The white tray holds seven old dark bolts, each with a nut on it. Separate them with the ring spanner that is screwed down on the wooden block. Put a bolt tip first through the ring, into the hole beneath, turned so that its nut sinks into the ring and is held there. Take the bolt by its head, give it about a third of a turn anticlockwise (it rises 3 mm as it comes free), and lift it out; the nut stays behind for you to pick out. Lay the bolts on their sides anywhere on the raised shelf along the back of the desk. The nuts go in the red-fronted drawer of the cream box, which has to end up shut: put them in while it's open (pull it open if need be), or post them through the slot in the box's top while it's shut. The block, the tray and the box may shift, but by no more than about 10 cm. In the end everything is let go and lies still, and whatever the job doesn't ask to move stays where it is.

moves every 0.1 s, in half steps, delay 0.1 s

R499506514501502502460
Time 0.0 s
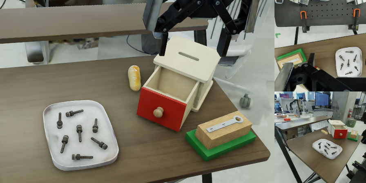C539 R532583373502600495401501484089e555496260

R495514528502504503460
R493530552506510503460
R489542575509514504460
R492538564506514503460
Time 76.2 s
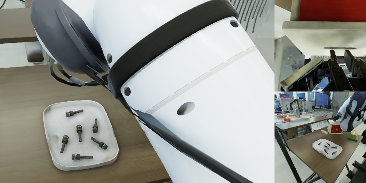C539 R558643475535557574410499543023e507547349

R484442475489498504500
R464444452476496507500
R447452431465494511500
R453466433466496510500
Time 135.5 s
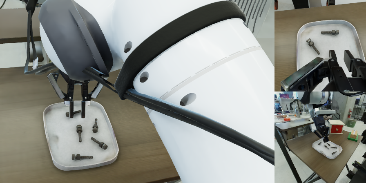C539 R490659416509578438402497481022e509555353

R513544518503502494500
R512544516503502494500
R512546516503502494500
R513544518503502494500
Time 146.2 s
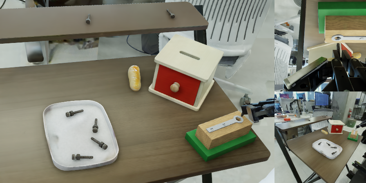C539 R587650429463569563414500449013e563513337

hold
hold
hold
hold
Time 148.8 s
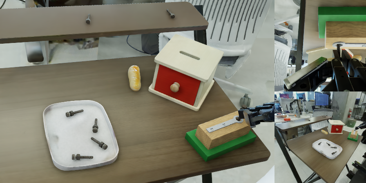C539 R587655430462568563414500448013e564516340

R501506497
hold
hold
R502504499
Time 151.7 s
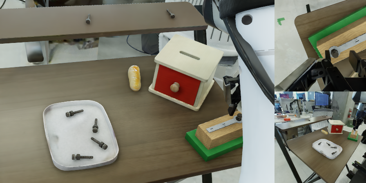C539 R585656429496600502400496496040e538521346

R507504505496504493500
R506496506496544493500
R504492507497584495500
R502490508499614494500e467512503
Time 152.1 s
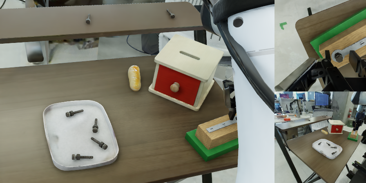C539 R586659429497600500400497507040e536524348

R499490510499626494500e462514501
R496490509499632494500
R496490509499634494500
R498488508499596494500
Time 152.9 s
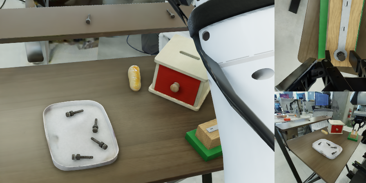C539 R586659429498600500445499584040e530527349

R498486508500506496500
R497488506
R495494503
hold
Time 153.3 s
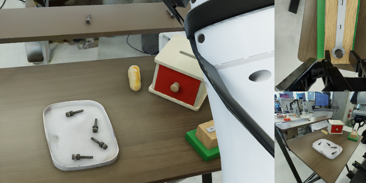C539 R586657430499600500448500585040e529528349

hold
R505502497
R505500497
hold
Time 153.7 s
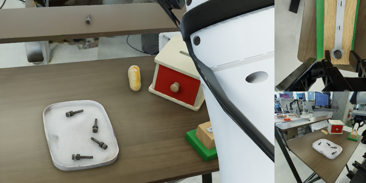C539 R586657430500600499448501586040e528528349

hold
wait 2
R499500498500500500490
R499500498500500500490
R499500498500498500483
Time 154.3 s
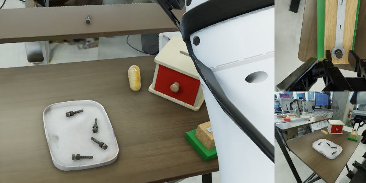C539 R586657430500600499448501586034e528528349

R499500498500498500490
R499500498500498500473
R499500498500498500480
R497500499501500502482
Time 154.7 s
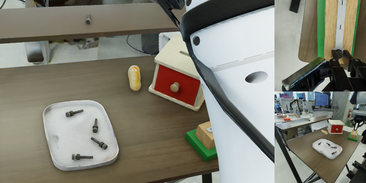C539 R586657430500600499448501585015e528528349

R497500499501500502488
R497500499501500502488
R497500499501500502488
R497500499501484502490
R497500499501468502490
R497500499501448502490
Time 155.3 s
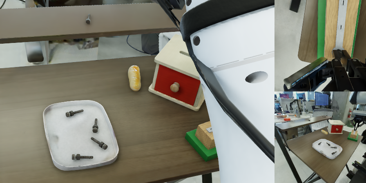C539 R586657430500600499445501583013e528528349

R499500498501434502490
R499498498501414502490
R499498498501398502490
R499498498503378501490
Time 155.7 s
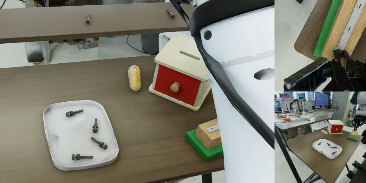C539 R586657430500600499419501558013e531526349

R499498498503362501490
R499498498503352501490e563468485
R501498497503348501490e566468483
R500498496504346503490
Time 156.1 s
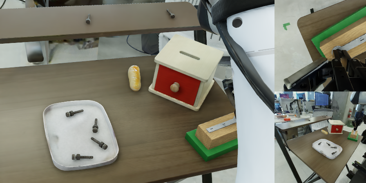C539 R586657430501600498402500481012e539523347

R500498496504344503490
R503500496504344503490
R503500496503344501490
R503500496503392501490
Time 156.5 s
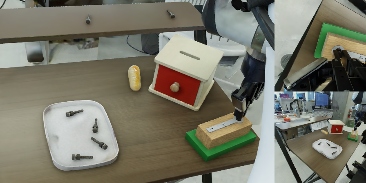C539 R586657430500600498448498415012e546520346

R503500496504440500490
R503500496504474500490
R503502496503490498490
R503502496
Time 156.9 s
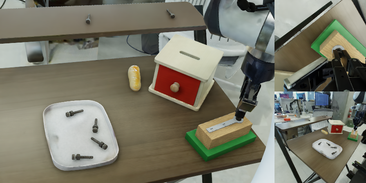C539 R586656430499600499470498404012e549519345

R503504496
R503504496
R503502496
R503500496
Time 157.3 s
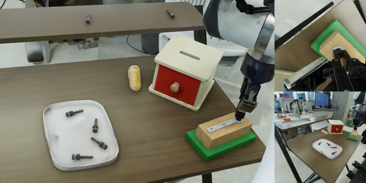C539 R586657430500600500472500404012e549519345

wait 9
R502496499
R502492499
R502484499
R501478497
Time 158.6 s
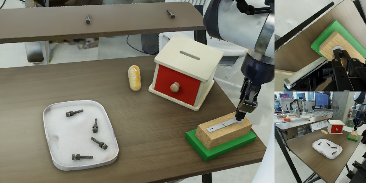C539 R586656430500600500472500404012e549518344

R501470497
R501466497
R501460497
R501458497
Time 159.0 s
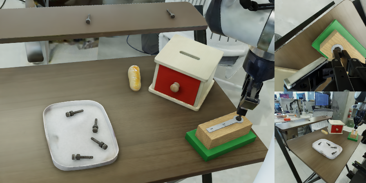C539 R586653430500600501472501404012e550517343

R501454497
R499452498
R498448497
R496446497
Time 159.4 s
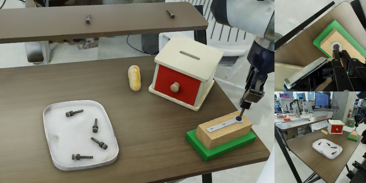C539 R587647430500600502472501404012e550514339

R492436498
R487426498
R479418519499508507490
R471414542502514515490
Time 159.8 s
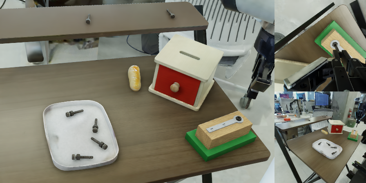C539 R588639430499600502471501404012e551511336

R465426568505520520490
R461442589505522525490
R459458599506524527490
R460476608509524527490
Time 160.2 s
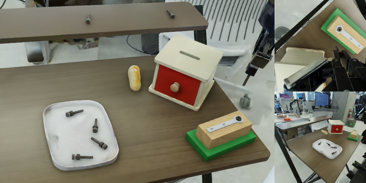C539 R584627437491599506463502407012e552509334

R459488615509526527490
R459498610508524526490
R456502614509524527490
R455502615511524528490
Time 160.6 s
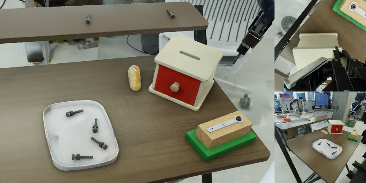C539 R579622451478596515449502414012e553513339

R455502608510522526490
R456502610512522525490
R454502613515524526490
R457504607514522524490e517554546
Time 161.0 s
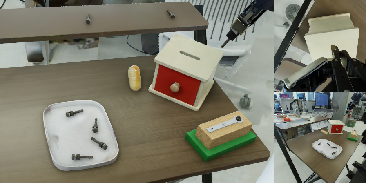C539 R575621463470592524440501420012e555517343

R457508611517524522490e517556546
R457510616520526523490
R460512608519524521490
R459514610519524521490
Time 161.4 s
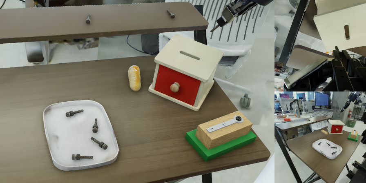C539 R571620475464586536431501428012e557522347

R456516614522524522490
R457516611521522520490
R456520614521522520490
R457524616522522519490
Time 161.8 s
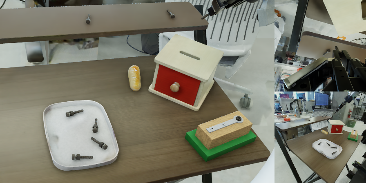C539 R567620488461578549422501437012e558527351

R457524616522524519490
R456532617523522517490
R456536617522520515490
R460536603520516514490
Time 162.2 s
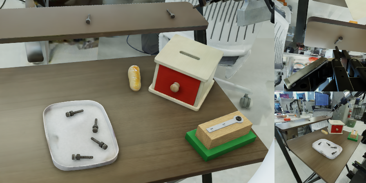C539 R563621501462569561415501447012e557536356

R463544590519514513490
R470548577518514511490
R472546564516510507490
R476548548512506505490
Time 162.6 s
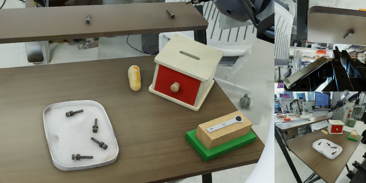C539 R560625511465563569411500455012e557546361

R480546534509502504490
R482542526506500503490
R482538521506498503490
R481532520505498502490
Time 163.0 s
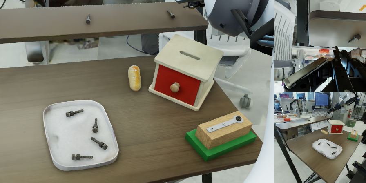C539 R560631514466561572409500457012e557552363

R479532516505498502490
R477534516
R476536514
R477532513
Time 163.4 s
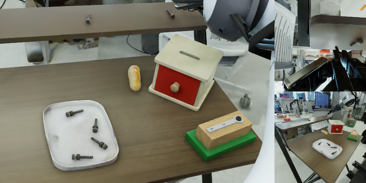C539 R560633514466560572409500458012e557554363

R478526515
R480520514
R479516512
R479516512
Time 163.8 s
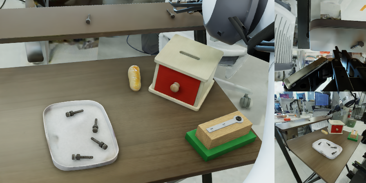C539 R560634515466560572409500458012e557556364

R476518511
R480518509
R486514508
R491508505
